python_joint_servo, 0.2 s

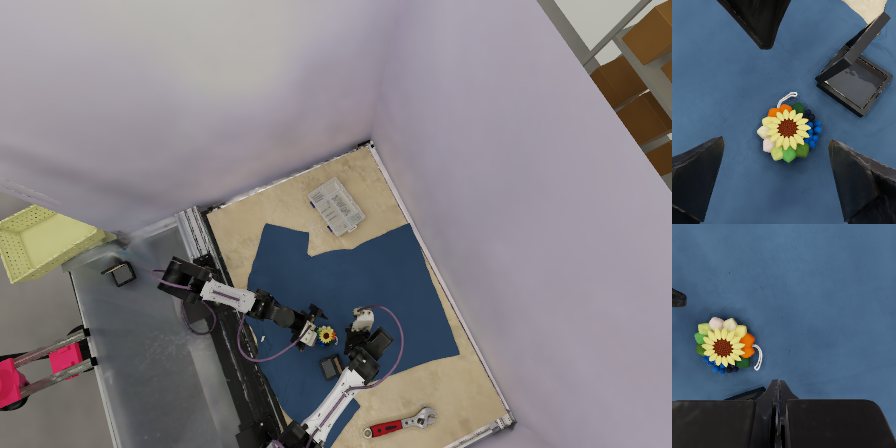R joints 23 124 108 -63 -23 -36, 382 -91 79, -2 42 -91, 87 -43 -22, 0. L joints -45 95 41 28 3 3, 301 -21 82, 58 -69 -43, -77 -63 -1, 86. Camera 385 24 1313, 10 21 -97, 91 -41 0
right.servo_j([0.396, 2.172, 1.882, -1.103, -0.408, -0.627])
right.gripper.move(0.000)
left.servo_j([-0.792, 1.653, 0.723, 0.494, 0.057, 0.053])
left.gripper.move(0.086)

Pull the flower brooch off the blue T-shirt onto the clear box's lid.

right.servo_j([0.404, 2.189, 1.883, -1.109, -0.420, -0.637])
left.servo_j([-0.821, 1.678, 0.721, 0.497, 0.010, 0.026])
left.gripper.move(0.087)
